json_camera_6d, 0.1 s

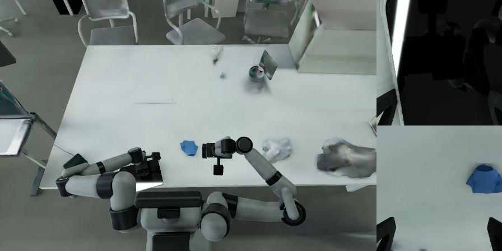R 133 133 1052, 0 26 97, -100 -1 1, 89. L -256 241 1231, 2 58 81, 29 77 -56, 88. Camera 1193, 1 -53 -85
{"right": {"position": [0.133, 0.133, 1.052], "rotation": [-0.012, 0.967, -0.256, -1.000, -0.011, 0.008], "gripper": 0.089}, "left": {"position": [-0.256, 0.241, 1.231], "rotation": [0.956, -0.247, 0.159, 0.293, 0.773, -0.563], "gripper": 0.088}}

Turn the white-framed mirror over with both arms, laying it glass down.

{"right": {"position": [0.133, 0.133, 1.052], "rotation": [-0.012, 0.967, -0.256, -1.000, -0.011, 0.008], "gripper": 0.089}, "left": {"position": [-0.260, 0.233, 1.224], "rotation": [0.954, -0.254, 0.162, 0.300, 0.760, -0.577], "gripper": 0.089}}
